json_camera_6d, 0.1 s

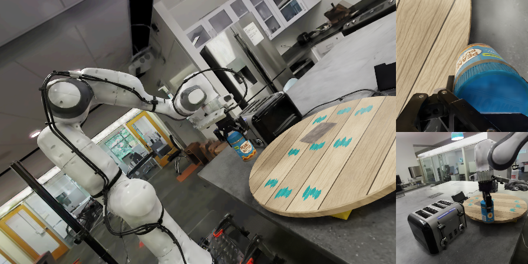R 178 45 877, 60 79 15, -67 39 63, 76. Camera 432, -62 -77 -15
{"arm": {"position": [0.178, 0.045, 0.877], "rotation": [-0.439, 0.475, -0.762, -0.671, 0.391, 0.630], "gripper": 0.076}}

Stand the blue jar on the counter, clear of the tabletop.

{"arm": {"position": [0.138, 0.061, 0.899], "rotation": [-0.445, 0.500, -0.743, -0.645, 0.397, 0.653], "gripper": 0.035}}
